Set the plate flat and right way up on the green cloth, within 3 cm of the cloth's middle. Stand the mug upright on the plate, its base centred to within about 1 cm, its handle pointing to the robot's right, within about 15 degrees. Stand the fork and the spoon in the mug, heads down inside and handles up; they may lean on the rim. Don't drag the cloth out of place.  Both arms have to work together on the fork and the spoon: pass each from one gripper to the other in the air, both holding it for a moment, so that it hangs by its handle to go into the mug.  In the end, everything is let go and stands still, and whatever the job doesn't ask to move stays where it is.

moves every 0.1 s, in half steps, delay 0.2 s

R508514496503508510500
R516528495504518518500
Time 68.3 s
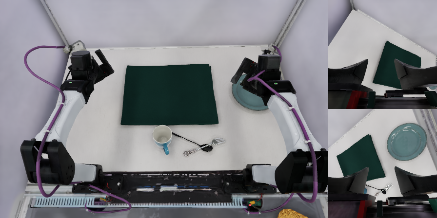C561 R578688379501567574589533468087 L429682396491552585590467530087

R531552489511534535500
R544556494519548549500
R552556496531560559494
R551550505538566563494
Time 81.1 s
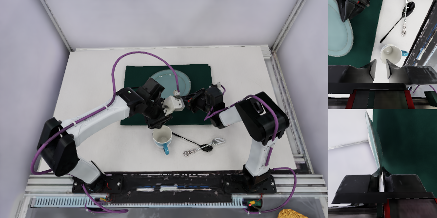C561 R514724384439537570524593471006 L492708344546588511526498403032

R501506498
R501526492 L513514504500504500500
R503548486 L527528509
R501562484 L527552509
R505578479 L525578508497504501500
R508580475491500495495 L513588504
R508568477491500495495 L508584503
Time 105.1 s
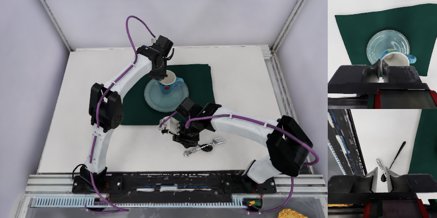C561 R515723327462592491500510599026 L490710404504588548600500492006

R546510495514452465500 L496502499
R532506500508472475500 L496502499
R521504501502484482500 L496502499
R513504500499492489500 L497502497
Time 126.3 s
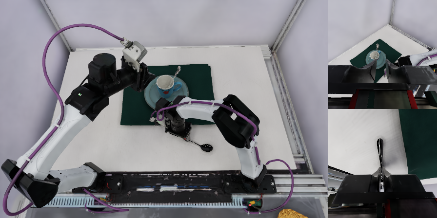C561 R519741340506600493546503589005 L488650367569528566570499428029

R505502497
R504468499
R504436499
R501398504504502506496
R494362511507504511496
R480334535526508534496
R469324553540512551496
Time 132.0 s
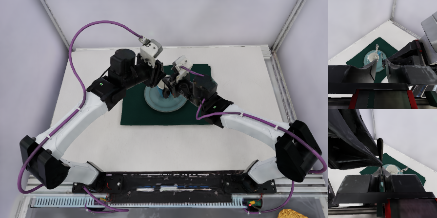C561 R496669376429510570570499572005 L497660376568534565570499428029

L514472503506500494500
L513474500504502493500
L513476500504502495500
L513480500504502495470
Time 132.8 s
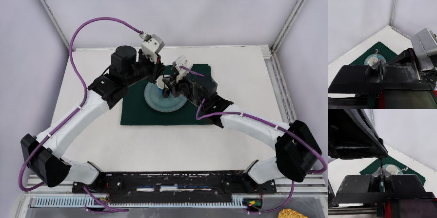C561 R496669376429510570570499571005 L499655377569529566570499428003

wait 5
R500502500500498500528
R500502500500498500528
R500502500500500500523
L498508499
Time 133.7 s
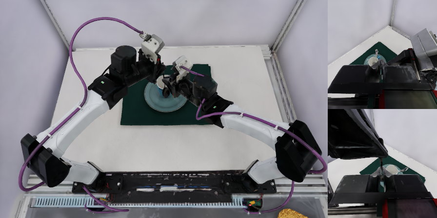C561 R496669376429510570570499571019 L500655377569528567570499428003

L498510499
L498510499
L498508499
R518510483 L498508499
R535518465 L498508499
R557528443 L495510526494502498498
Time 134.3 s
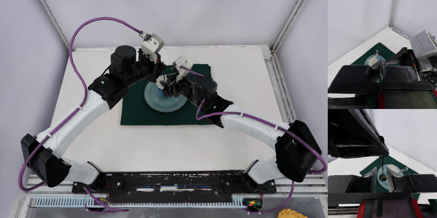C561 R496670376429510570570499571031 L500654378569527567570499428003

R567520432 L493510551491506495498
R558506441504500506500 L490514598487508487498
R543502455504498506500 L490500628486514480498
R522500478 L499484626490518473498
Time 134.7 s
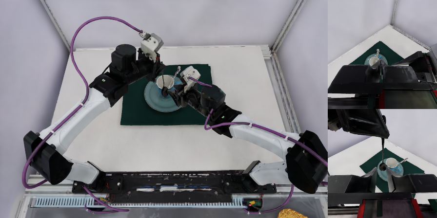C561 R504676368429512570570499571031 L498659383568531567571497429003

R510506489 L506472614493522472498
R503504497 L514464572496522473498
L518456546499522477498
L519454513502518482498
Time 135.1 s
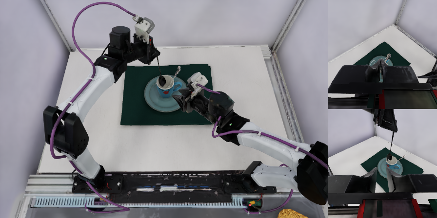C561 R507675364429510569570499572031 L493665406570533564570485430003

L520454498503514486498
L515458492504512489498
L511462493503508491498
L510466495503508492498
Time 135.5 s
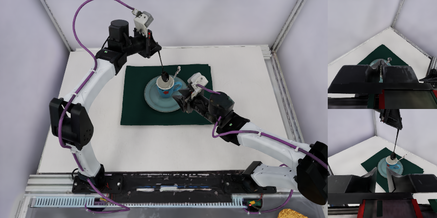C561 R507676364428510569569499572031 L495664410575529559565480427003

R501496498 L508468496504506493498
L507472498504504495498
L503488499
L500496500
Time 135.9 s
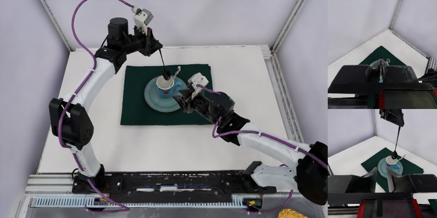C561 R508676364428510569569499572031 L496660409577527558563480425003

hold
hold
hold
hold
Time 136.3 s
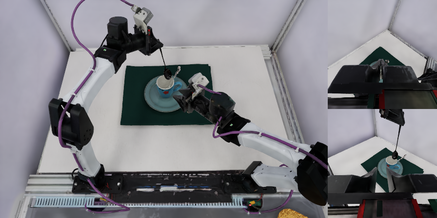C561 R508675364428509569569499572031 L496659409578526557562479424003

L499520502497502508498
L497540501494504513498
L498574499494504513498
L497606497494504513498
L497626495494504511498
L497626495497504508498
L500594500503502503498
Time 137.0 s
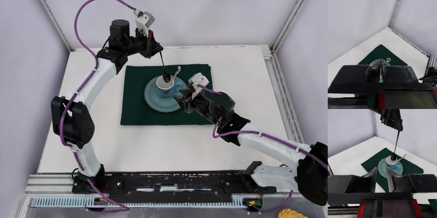C561 R508675364428509569569499572031 L496667409578530555562479424002

L501572503508502503498
L501542503508502501498
L501522503508502501498
L500514500506502502498
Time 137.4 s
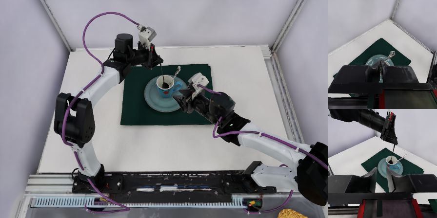C561 R508675364428509569569499572031 L496682409577533554562478425002

L501514498
L501518496
L499518496
L499518496
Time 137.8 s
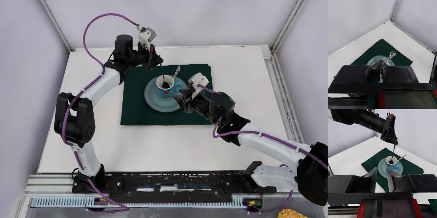C561 R508675364428509569569499572031 L496682409577532555562479424002

L499516496
L501508496
L501508496
L501508496
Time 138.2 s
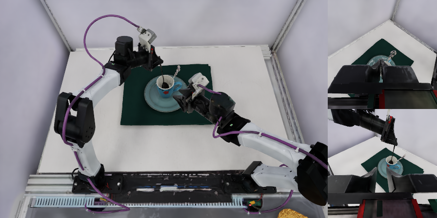C561 R508675364428509569569499572031 L496683409577531555562481424002

L501506498
L499506497
hold
hold
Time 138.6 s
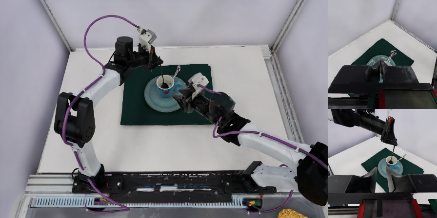C561 R508675364428509569569499572031 L496684409577532555562481423002

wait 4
L501502498498500499528
L501502498498500499528
L501502498500500500524
hold
hold
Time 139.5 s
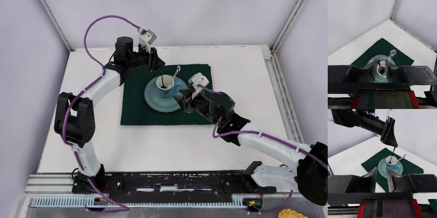C561 R508675364428509569569499572031 L496684409578532554561481423028

L499496502
L499496502
L474484485
L448474466
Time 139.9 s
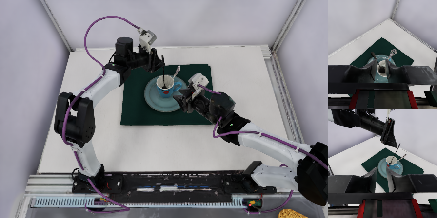C561 R508675364428509569569499572031 L496685409578532554561481424029

L414450431
L389408405507500498500
L396374391514502496500
L415370383514506496500
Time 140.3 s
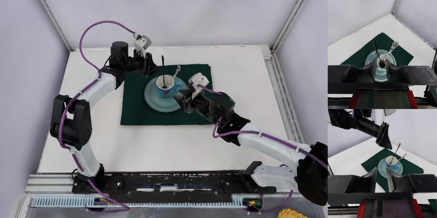C561 R508675364428509569569499572031 L488688403576536554563477426029

L446410399507508498500
L464456418497508501500
L484494448492506504500
L491512470490504503500
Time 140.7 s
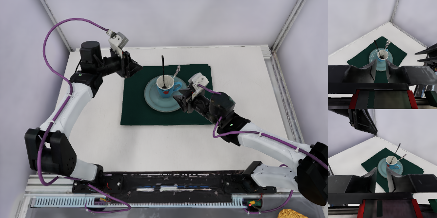C561 R508675364428509569569499572031 L474667389577528557563483424029

L496508482495504503500
L496500486
L497494490
L497492490
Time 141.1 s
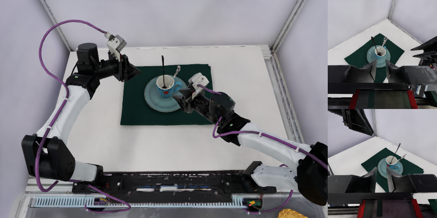C561 R508675364428509569569499572031 L473668385578532555562480424029

L496492492
L498492493
L497490495
L499492496
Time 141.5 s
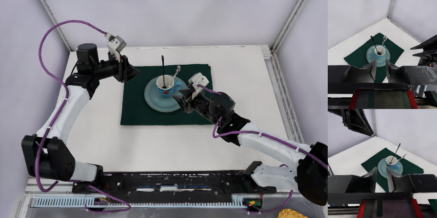C561 R508675364428509569569499572031 L472668385578532554561480424029

hold
hold
hold
hold
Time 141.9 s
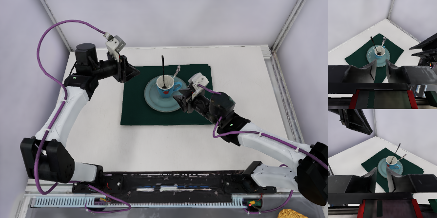C561 R508675364428509569569499572031 L472667384578531554561481423029

hold
hold
hold
hold
